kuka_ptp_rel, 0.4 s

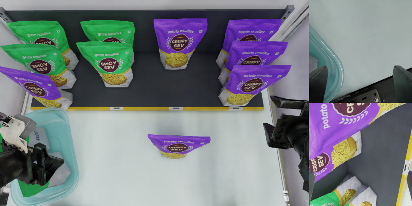R joints -11 77 91 -59 4 81, 352 -349 328, 69 -20 -69, -71 -2 -70, 84. L joints 3 71 103 -87 23 11, 215 262 347, 55 -35 -75, -31 -93 20, 61. Camera 181 -22 902, 32 2 -95, 2 -100 -1

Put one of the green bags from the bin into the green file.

R: GRIP(85.6)
L: PTP_REL {A1 18.02, A2 -2.30, A3 -1.09, A4 -0.25, A5 -6.08, A6 -7.13}
L: GRIP(60.0)
